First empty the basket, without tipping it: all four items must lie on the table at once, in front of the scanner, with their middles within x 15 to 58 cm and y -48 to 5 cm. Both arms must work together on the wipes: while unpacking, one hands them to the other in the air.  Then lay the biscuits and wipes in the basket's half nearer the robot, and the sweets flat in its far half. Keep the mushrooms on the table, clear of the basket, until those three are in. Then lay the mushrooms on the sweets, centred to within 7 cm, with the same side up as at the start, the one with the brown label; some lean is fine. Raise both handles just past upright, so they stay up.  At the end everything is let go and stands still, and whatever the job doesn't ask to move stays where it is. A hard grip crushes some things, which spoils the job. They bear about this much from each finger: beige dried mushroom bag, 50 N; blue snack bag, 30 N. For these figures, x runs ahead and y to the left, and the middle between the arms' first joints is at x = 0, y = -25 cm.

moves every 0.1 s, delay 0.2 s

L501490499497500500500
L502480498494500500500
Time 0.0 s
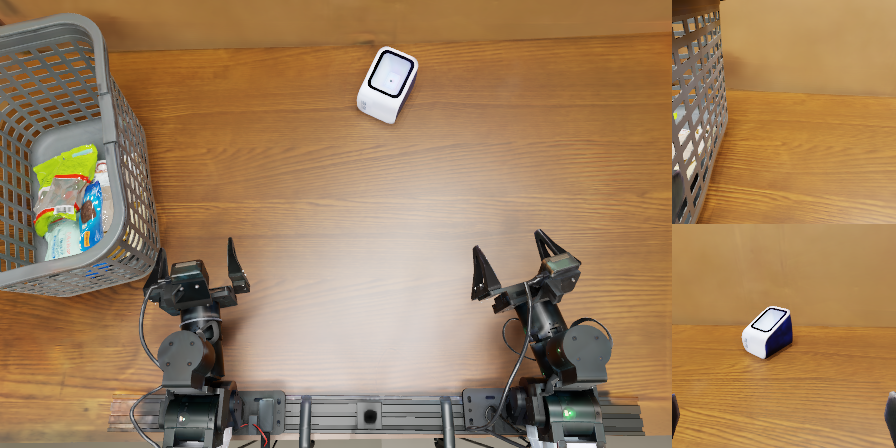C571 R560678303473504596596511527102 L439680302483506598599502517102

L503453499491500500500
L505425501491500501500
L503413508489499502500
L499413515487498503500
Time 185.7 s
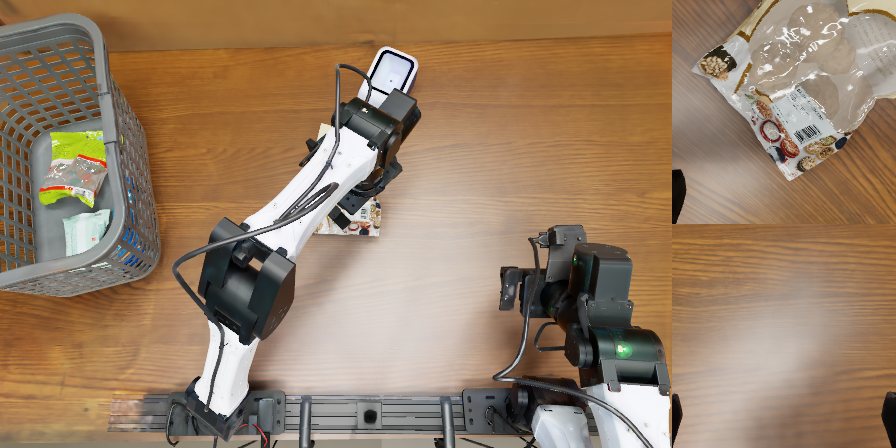C571 R573692294499583556600501500099 L503700327491599505568503573101

L509501497500496498500
L505500498
L504499499
L504499499
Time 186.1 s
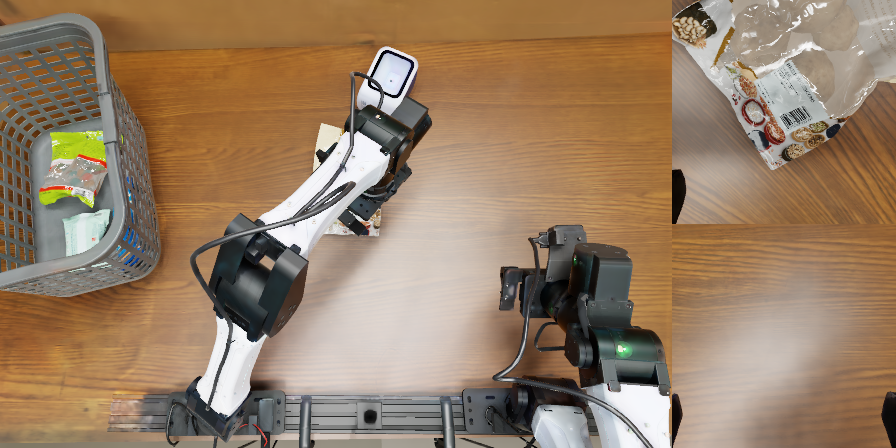C571 R573692294499583556600501500099 L507703326494600503564501577101

L504499499
L504499499
L503499500
L501499501
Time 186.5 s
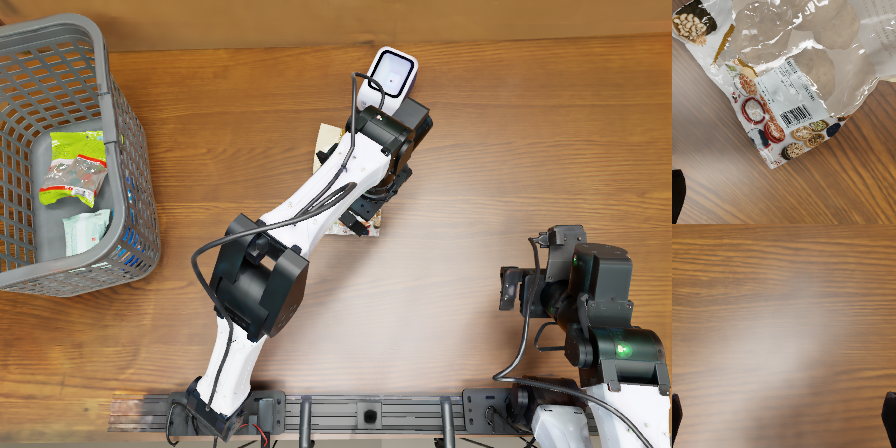C571 R573692294499583556600501500099 L508703326494600503563502578101

hold
L501498501
L501498501
hold
L500498501
L501499501
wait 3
L502509501503498501500
L504519500505497502500
L501531495505496504500
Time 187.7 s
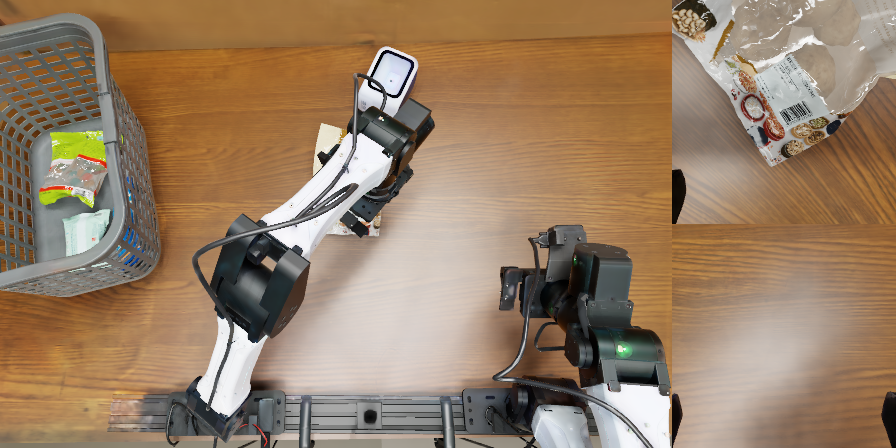C571 R573692294499583556600501500099 L509703326495600504563500578101

L495536491505495506500
L490532493504495506500
L488528495502496506500
L488523497502497505500
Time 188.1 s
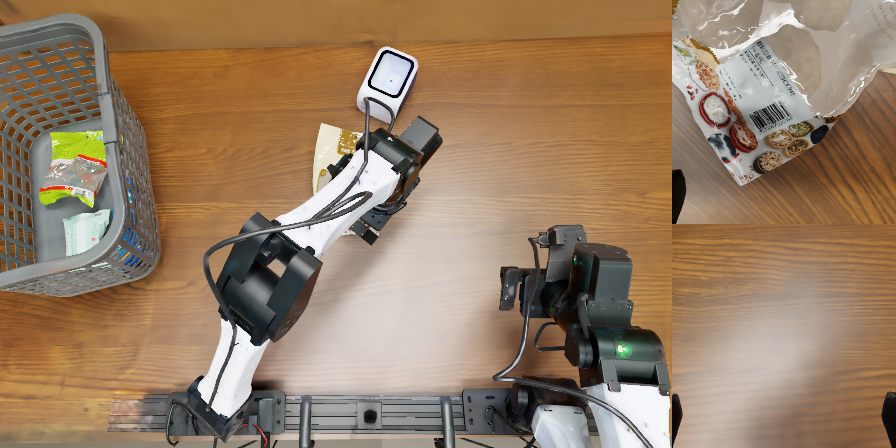C571 R573692294499583556600501500099 L513713326496599510561495579101

L488525497501498504500
L485522497499499505500
L483518498498500505500
L484514500499500505500
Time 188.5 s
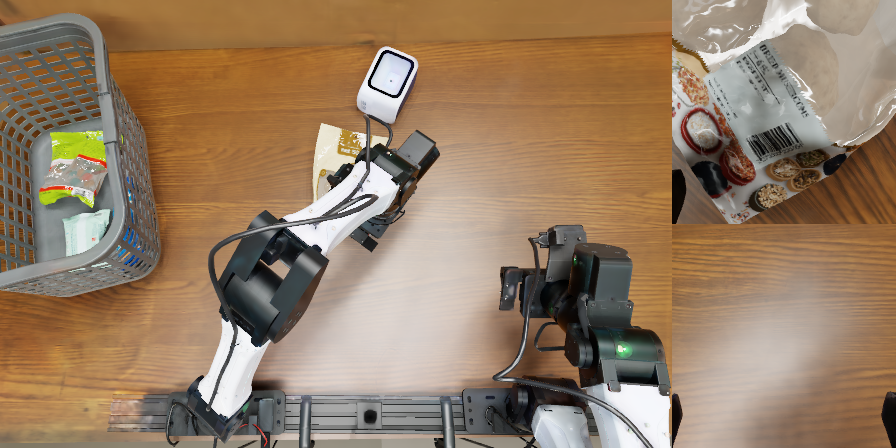C571 R573692294499583556600501500099 L512719326495599513559492581101

L486512499499500505500
L485511499499500505500
L485509499499500505500
L486508499499500504500
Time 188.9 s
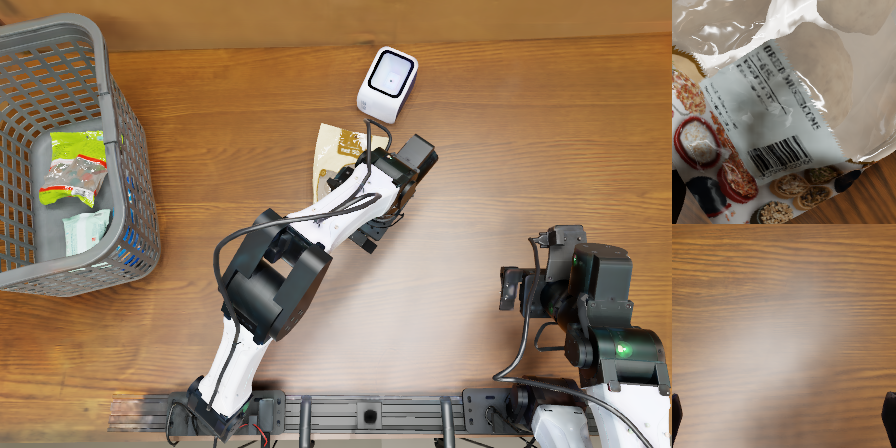C571 R573692294499583556600501500099 L512722326495599513559493581101

L486507499499500504500
L486507498499500504500
L489505499499500504500
L494503500
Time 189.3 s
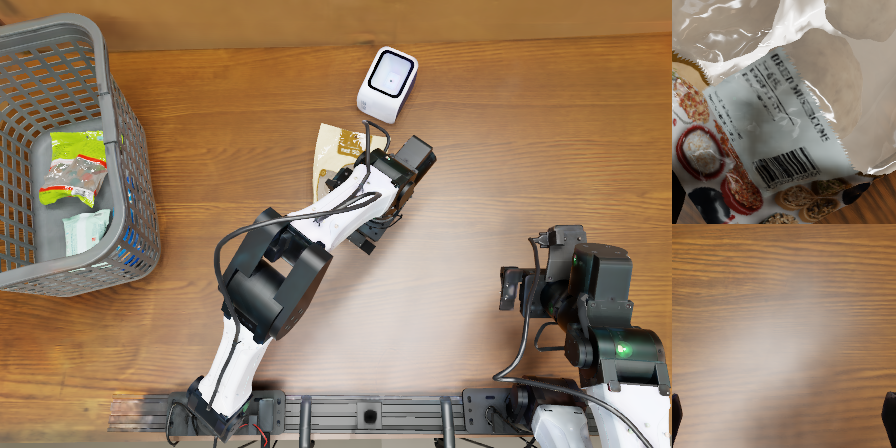C571 R573692294499583556600501500099 L511723326494599512558494581101

L497501500
L498501499
hold
hold
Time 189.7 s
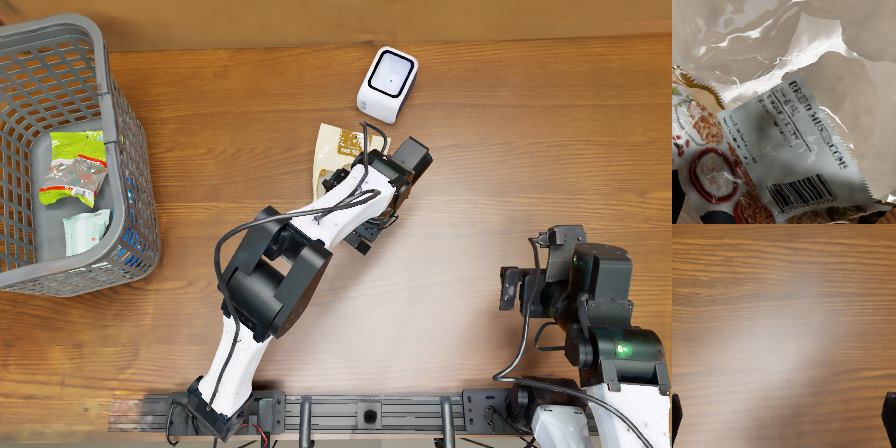C571 R573692294499583556600501500099 L509724326491599512559495581101

hold
L500500499500500500495
L500500500500500500495
L500500500500500500495
L500499500500500500495
L500499500500500500495
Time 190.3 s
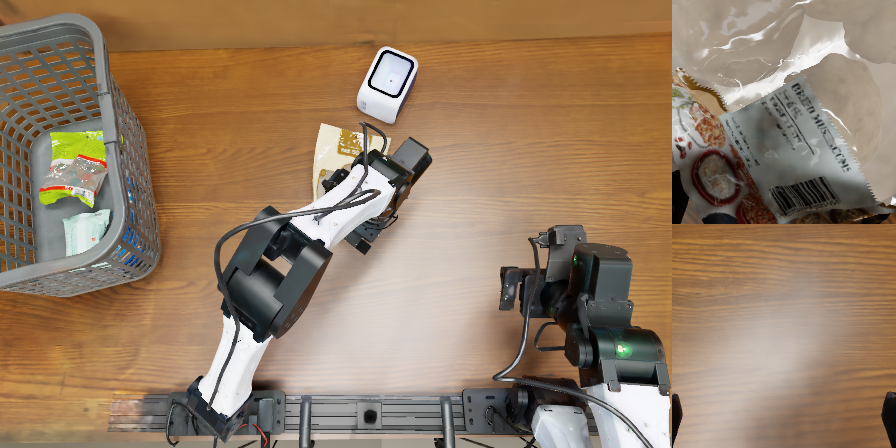C571 R573692294499583556600501500099 L508724326491599512559496581097

hold
hold
hold
hold
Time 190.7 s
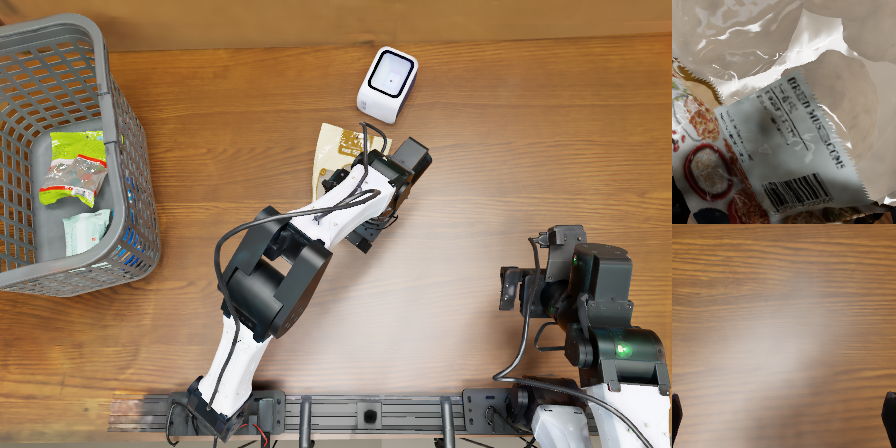C571 R573692294499583556600501500099 L508724326491599512559496581092

L501500501501500499495
L501500501500500499495
hold
hold
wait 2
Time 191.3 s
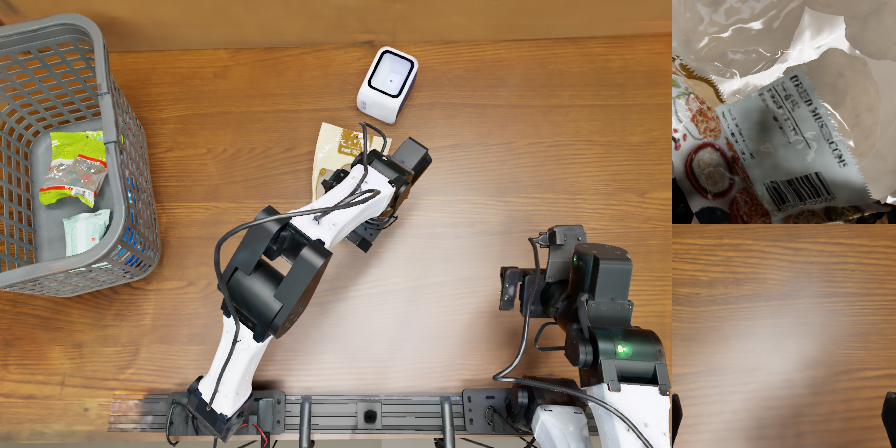C571 R573692294499583556600501500099 L508724326491599512559496581088

L500499499500500500495
L501499499500500500495
L501499499500500500495
L501499500
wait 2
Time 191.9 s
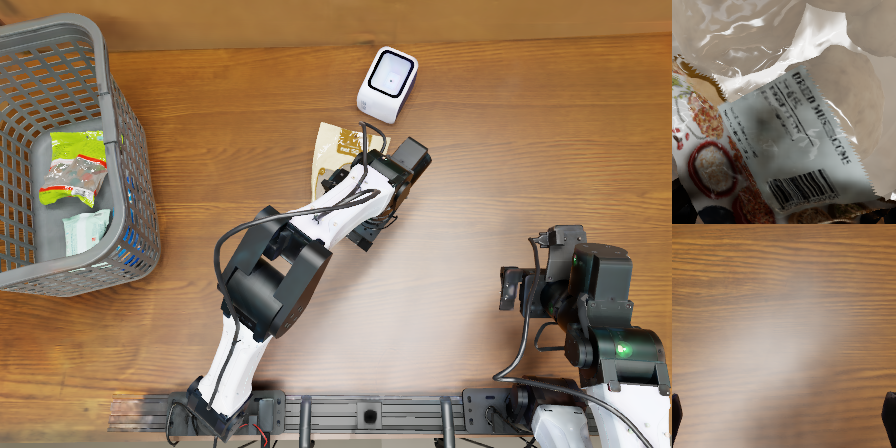C571 R573692294499583556600501500099 L508724326491599512559496581084

L501500500500500500495
L501499500500500500507
hold
hold
hold
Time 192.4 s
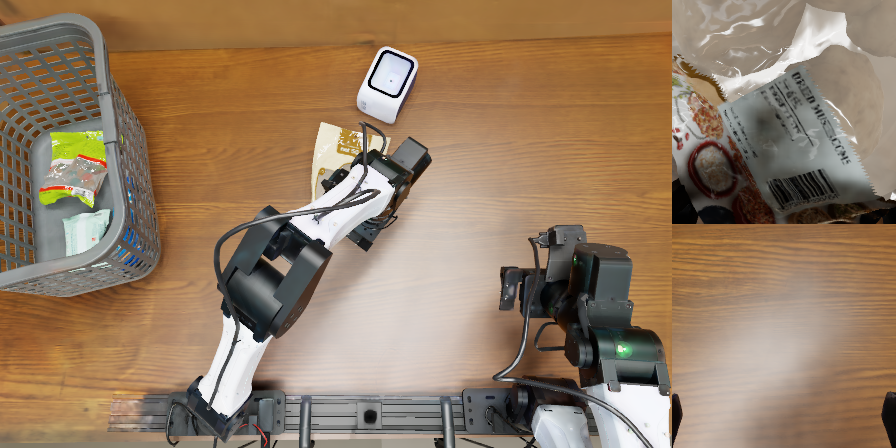C571 R573692294499583556600501500099 L508724326491599512559496581083

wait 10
L501500501501500499506
hold
hold
hold
hold
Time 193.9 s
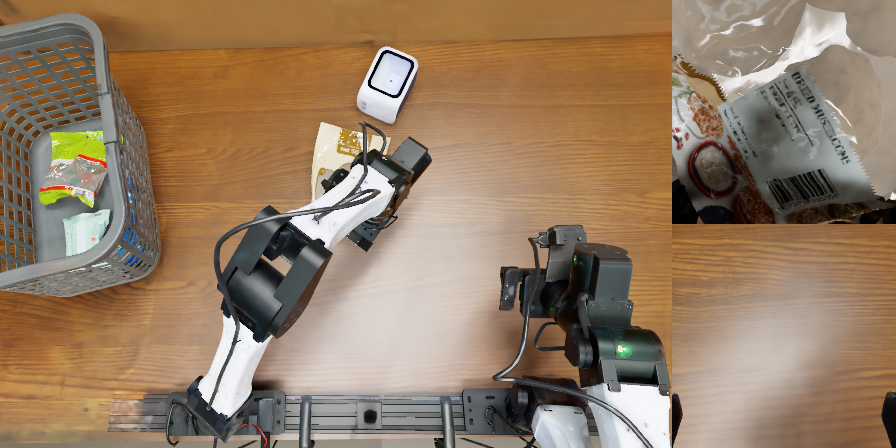C571 R573692294499583556600501500099 L508724326491599512559496581083

L500496500
L501492501
L502489502
L503485504
L504486506
L504489505
L504491504
L503492503
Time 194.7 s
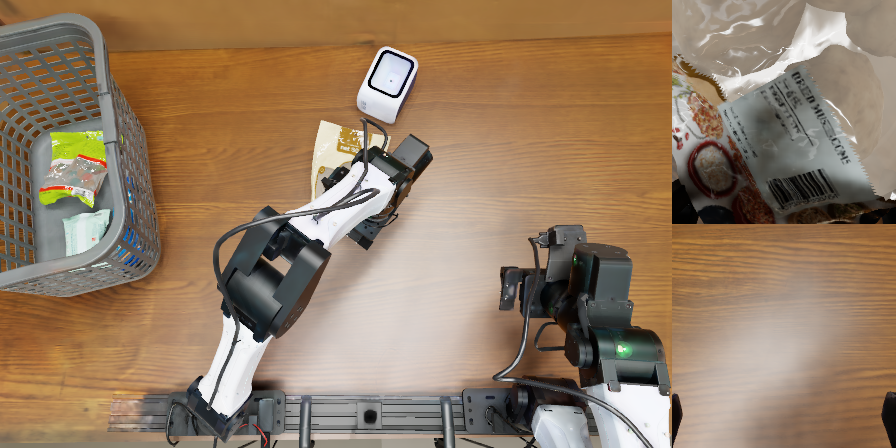C571 R573692294499583556600501500099 L508722326490599511559497581083

L503492503
L503492503
L503493503
L502495502
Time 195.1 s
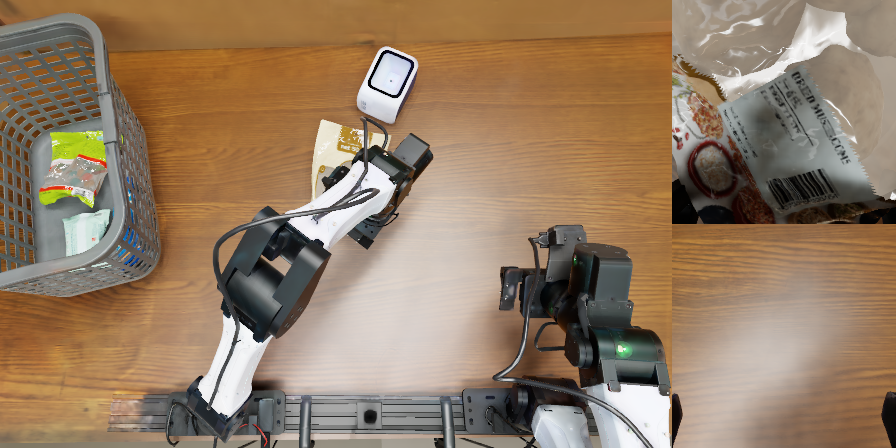C571 R573692294499583556600501500099 L509722326491599512559496581083

L501496501
L501496501
L501496501
L501497501
L501497501
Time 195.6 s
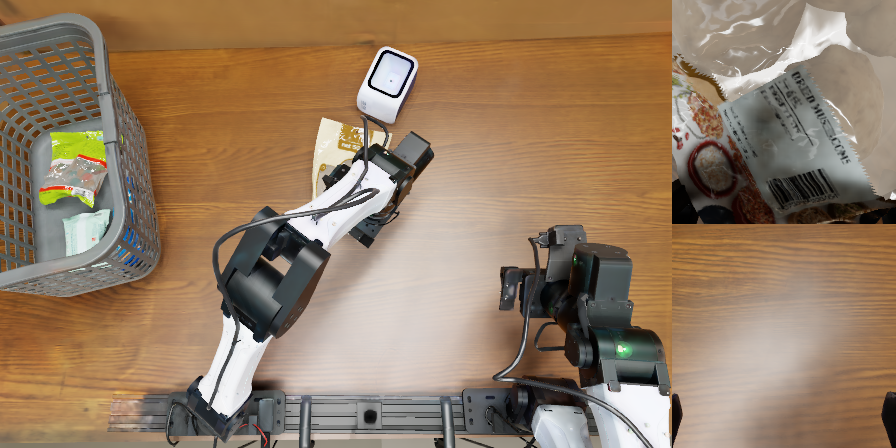C571 R573692294499583556600501500099 L509721327491599512559496581083

L500498500
L500498500
L500498500
hold
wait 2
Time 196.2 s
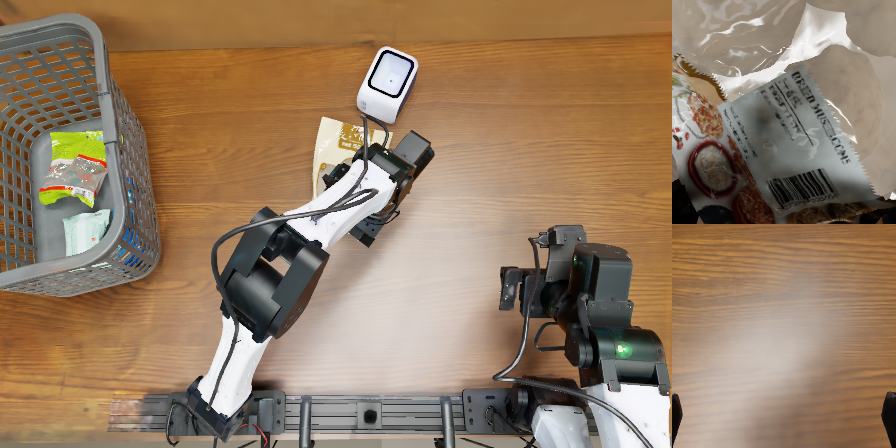C571 R573692294499583556600501500099 L509720327491599512559495581083

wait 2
L500490500
L501479501
L501465505
L502456510503500499500
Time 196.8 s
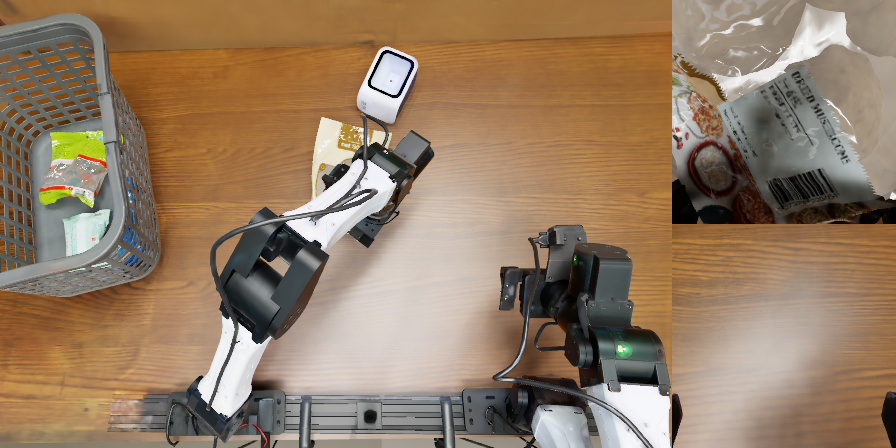C571 R573692294499583556600501500099 L508719326490599511559497581083

L489449510505500500500
L477446512507500502500
L460442511508500505500
L452438512510500507500
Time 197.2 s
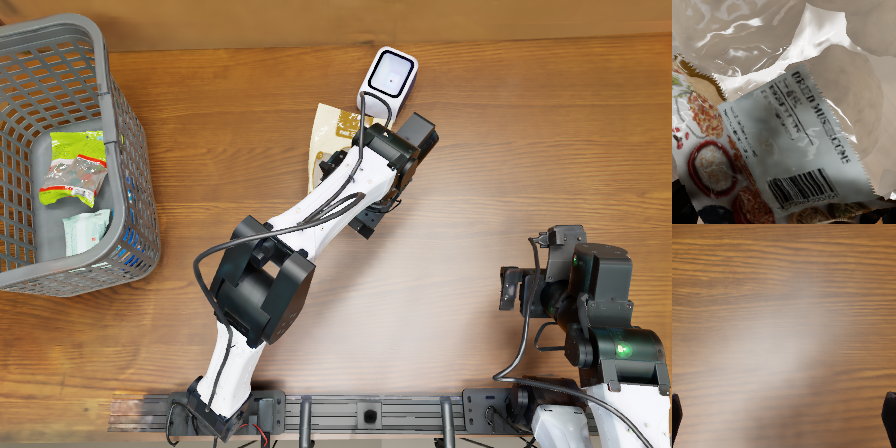C571 R573692294499583556600501500099 L507706326490599511559497581083

L446437510511500509500
L445438509511501509500
L442441509511501509500
L441442509511501509500
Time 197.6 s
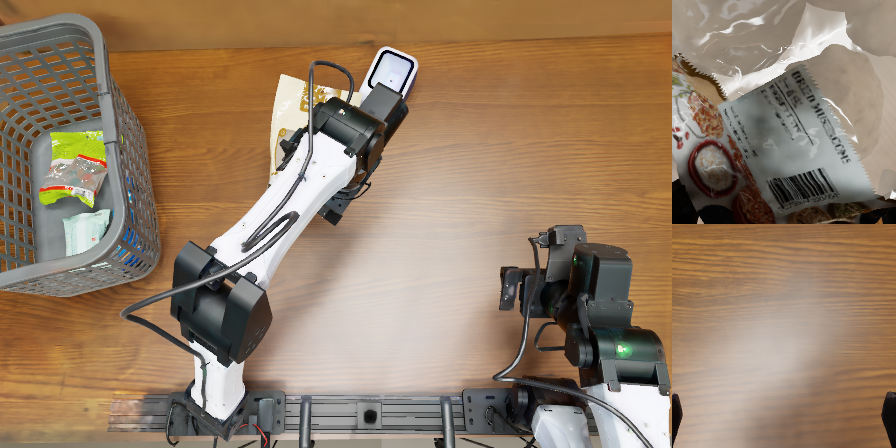C571 R573692294499583556600501500099 L492685327485597517557494582083

L438444508511501509500
L438444508512501508500
L436445506512501508500
L436446505512501508500
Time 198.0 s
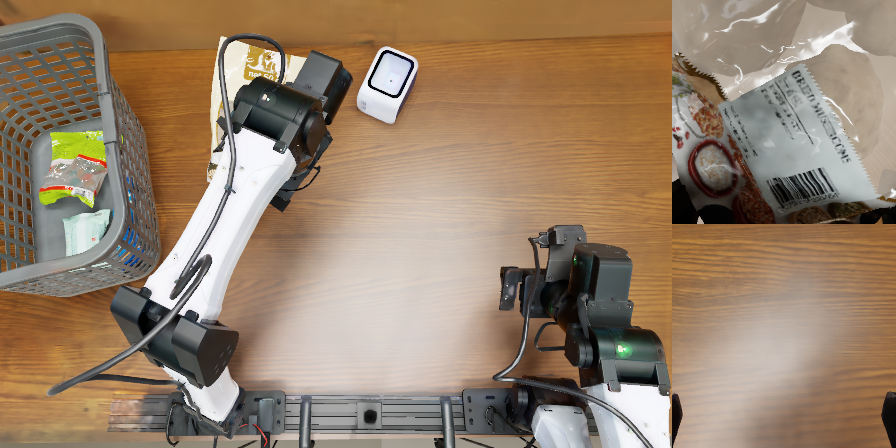C571 R573692294499583556600501500099 L473665327480594527556488582083

L434451501511500509500
L432455499509500509500
L427465496505498507500
L424473495503497505500
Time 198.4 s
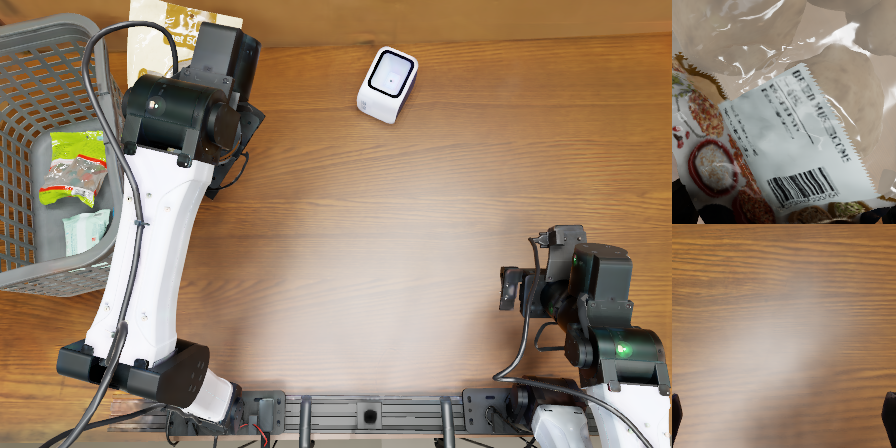C571 R573692294499583556600501500099 L452647327476589540553478582083

L425491496499497499500
L427504498496498494500
L431519502494499489500
L434532508493499485500
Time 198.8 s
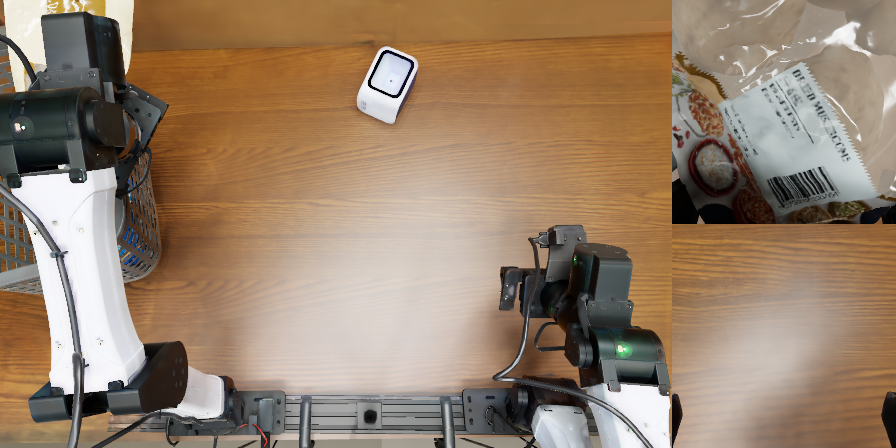C571 R573692294499583556600501500099 L424638324469586541543474586083

L444549513491501483500
L451555516491501483500
L463559519491502485500
L469562521491502486500
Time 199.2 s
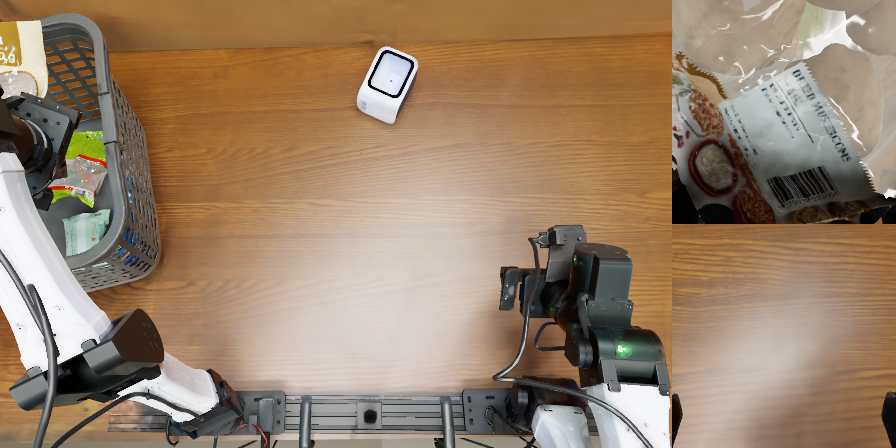C571 R573692294499583556600501500099 L400645321476591533531475592083

L477567522489502488500
L483574520486501488500
L488579517484501489500
L490583514483500489500
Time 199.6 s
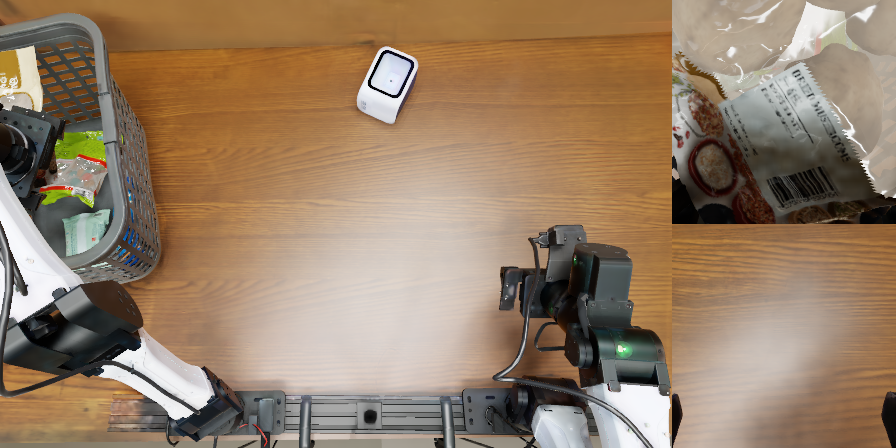C571 R573692294499583556600501500099 L390660326487596525527479594083

L492576510485500491500
L494569507487500492500
L497562504490500494500
L498560504492500495500
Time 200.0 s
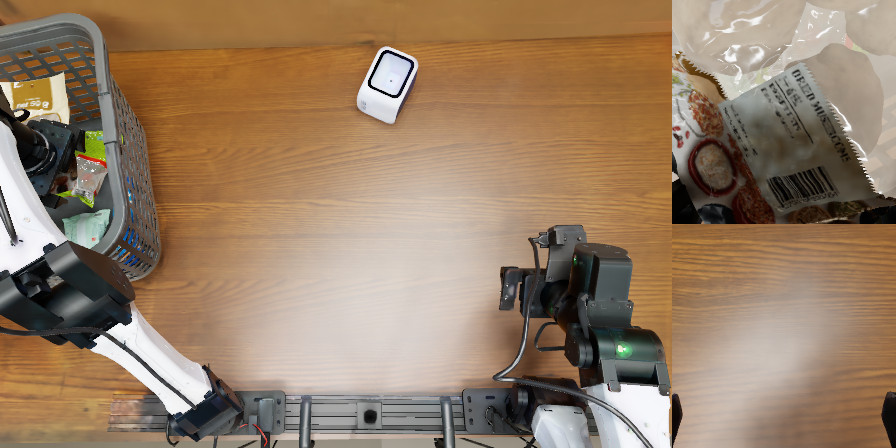C571 R573692294499583556600501500099 L387679331495599513526488596083

L500557501493500496500
L501555499493500496500
L502549497493500496500
L502542497493500496500
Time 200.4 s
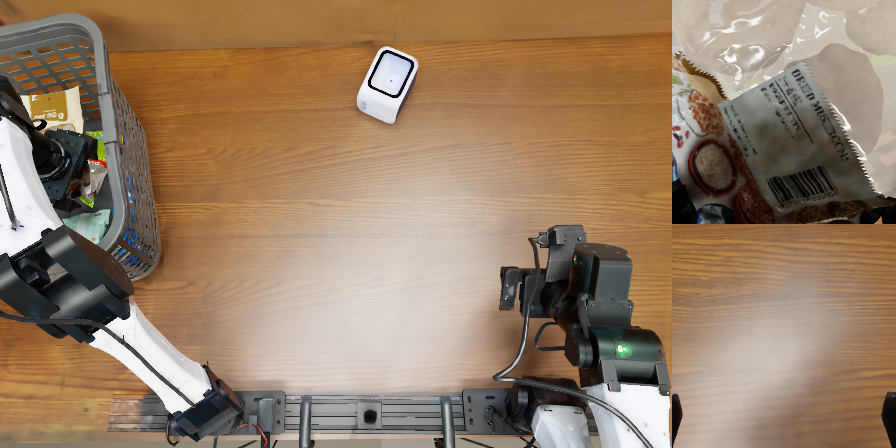C571 R573692294499583556600501500099 L386691333496599512526490596083

L501539498494500497500
L501540498494500497500
L502537496493500496500
L502532495493499496500
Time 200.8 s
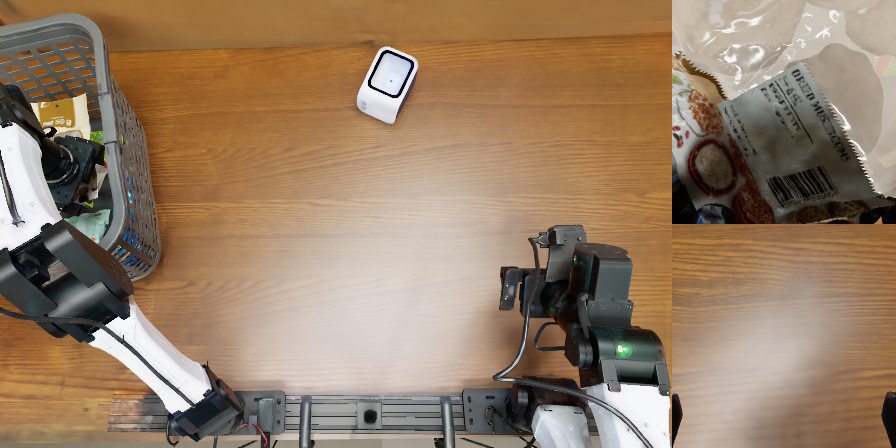C571 R573692294499583556600501500099 L385697334496599512526490596083

L502528495494499497500
L502527496494500497500
L502526495494500497500
L501525496494500497500
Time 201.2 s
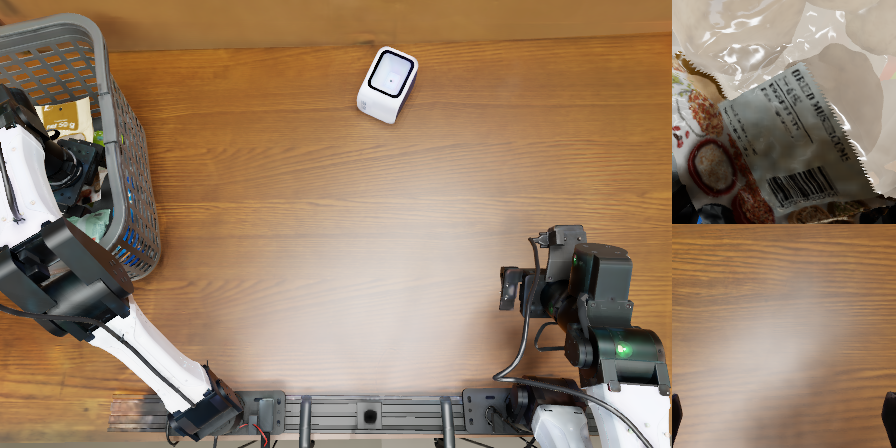C571 R573692294499583556600501500099 L385699334497599511526490596083

L501522496495500497500
L501516497496500498500
L502512497497500498520
L502508498498500499520
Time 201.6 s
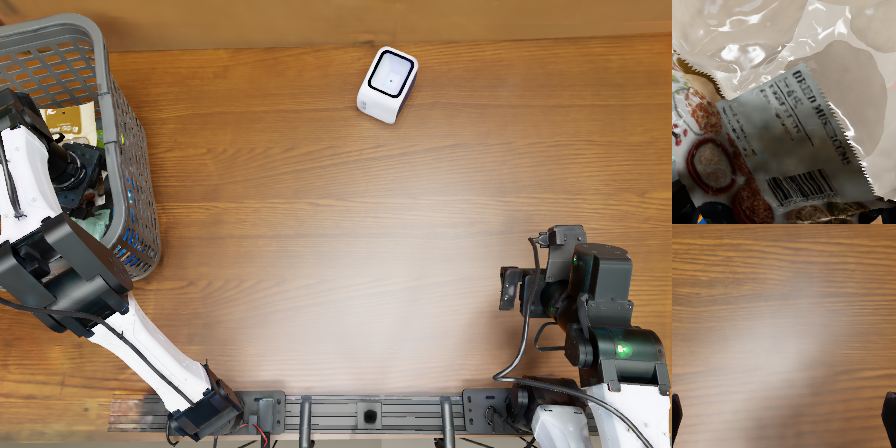C571 R573692294499583556600501500099 L385703333498600508526493596083

L501502500499500500511
L499496501
L498495501
L498495501
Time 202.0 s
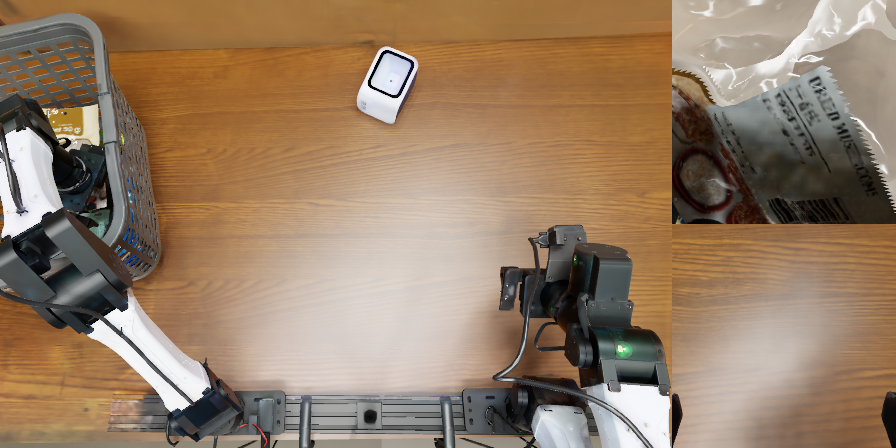C571 R573692294499583556600501500099 L386706332500600505526496597102

L499495501
L499495501
L499495501
L499495501
L499495502
L499495502
L499495502
L499495502
L499496502
L499496502
L500497501
L500497501
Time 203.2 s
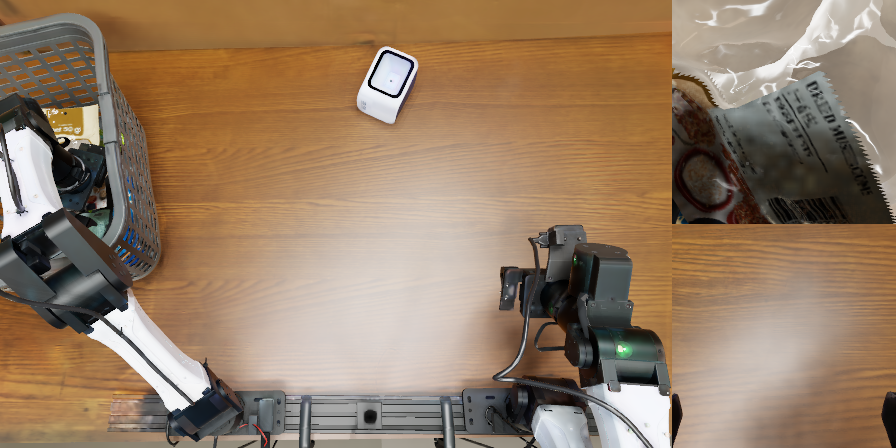C571 R573692294499583556600501500099 L386706333500600505525495597102

hold
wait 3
L499492503
L497484506
L498476507
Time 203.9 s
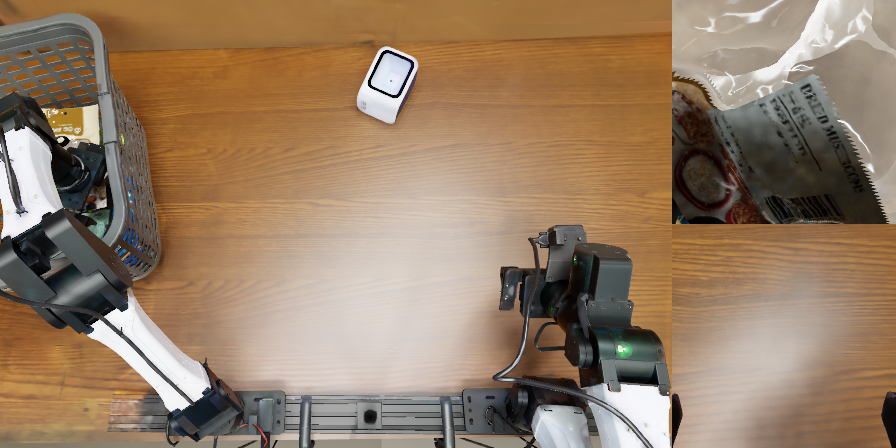C571 R573692294499583556600501500099 L385705333499600505525495597102

L501477505
L502475501501502500500
L501472501503505502500
L492462503507512508500
